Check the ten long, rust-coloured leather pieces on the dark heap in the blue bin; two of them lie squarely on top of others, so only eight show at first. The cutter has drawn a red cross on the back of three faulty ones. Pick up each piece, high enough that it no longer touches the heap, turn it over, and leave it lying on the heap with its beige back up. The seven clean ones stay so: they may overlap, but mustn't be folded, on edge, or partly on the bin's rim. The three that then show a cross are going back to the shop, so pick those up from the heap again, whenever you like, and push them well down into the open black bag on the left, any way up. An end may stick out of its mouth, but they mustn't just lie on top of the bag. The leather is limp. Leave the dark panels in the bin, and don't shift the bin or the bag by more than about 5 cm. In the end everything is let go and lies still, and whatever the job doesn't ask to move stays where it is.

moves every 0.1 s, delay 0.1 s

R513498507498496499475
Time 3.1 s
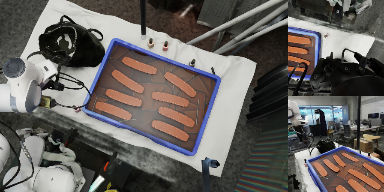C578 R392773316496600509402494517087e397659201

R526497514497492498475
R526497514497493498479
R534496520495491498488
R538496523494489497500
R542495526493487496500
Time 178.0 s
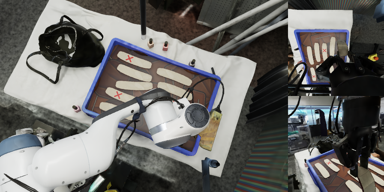C578 R538757267503600498463499407041e425662229

R482534506500501498490
R477541509500501496490
R475541510499501496490
R470538511499501495490
R467534511499501494490
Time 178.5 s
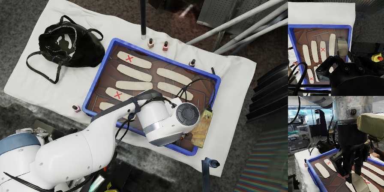C578 R532769269503600497464499407041e425662229

R466529511499501494490
R463527511499500494490
R461527512500500494490
R462525511500500494490
R461527512500500495490
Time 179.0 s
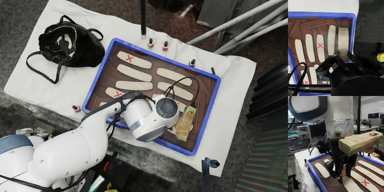C578 R521780274507600495463498407041e422661228

R461527512500500495490
R463526512500501495490
R464528512500501495490
R465530512501500495490
R467530511501500496490
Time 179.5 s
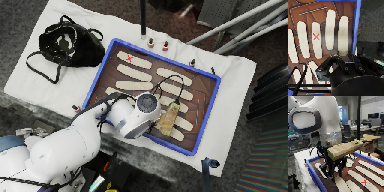C578 R508791279509599494463498407041e420660228

R473527509501500496490
R479524507500500497490
R488518505500500497490
R495514503500500497490
R499509503500500497522
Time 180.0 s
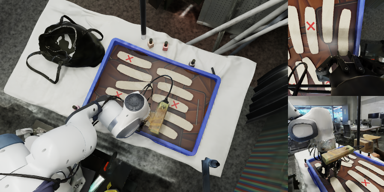C578 R499799281510599495463499407041e420661230

R500507502500500497522
R500505502500500497521
R500505502500500497513
R500505502500500497500
R500505502
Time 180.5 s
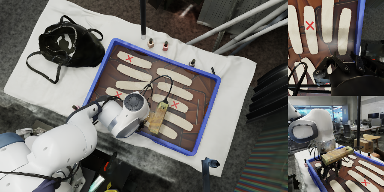C578 R499800281510599494463499407062e420661230

R499505502
R500504501
hold
R502500499
R502499498
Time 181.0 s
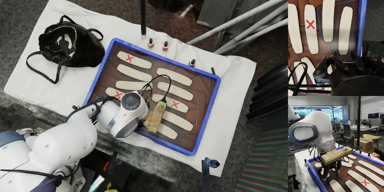C578 R498801282513599494463500407062e420661231

R502498498
R501498499
hold
R506490513499499497500
R513482525498499493500
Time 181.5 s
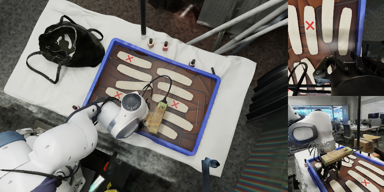C578 R499801282513599494462500407062e420661231

R519480537496500490500
R522482544495500489500
R522487545494501489500
R517494534494501493500
R518501530494501493500
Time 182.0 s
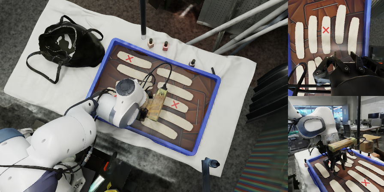C578 R505794295526596493464503407062e421662234

R518504527494501494500
R518505526494502493500
R515505523495502495500
R513505520495502495500
R511505517495501496500
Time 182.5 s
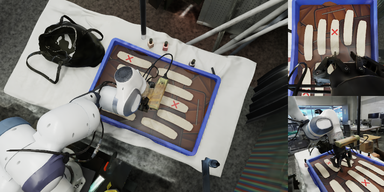C578 R509795304533594490464502407062e423665242

R510504514495501496500
R509503512496501497500
R509502511496501497500
R507501508496501498500
R507501508496502497500
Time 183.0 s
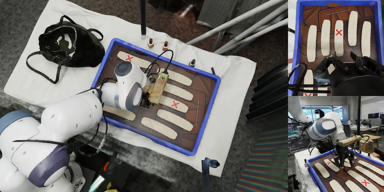C578 R512797308537592488464502407062e425667247

R506501508497502497500
R505501508497501497500
R505501505497501498500
R504500503497501499500
R504499502497501499500
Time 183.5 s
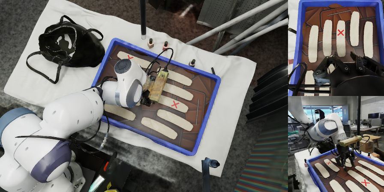C578 R513798310539591487464502407062e426668249

R504498502497501499500
R503498501497501499500
R503498501
R502499501
hold
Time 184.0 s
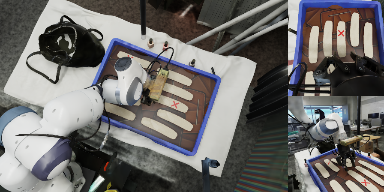C578 R513798311539591485464500407062e426669250

hold
hold
hold
hold
hold
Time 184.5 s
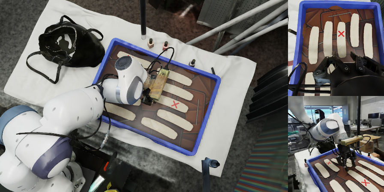C578 R514798311540590484463499407062e426669251

hold
R498505500
R498510500
R498513500
R499514500
R499514501
R500513503
R501513503
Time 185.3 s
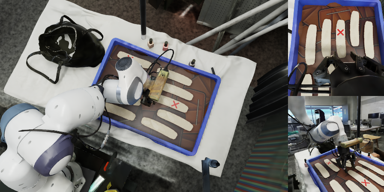C578 R513801310539590482462498407062e426670253

R501509503
R502508503
R502506503
R502504503
R503503503
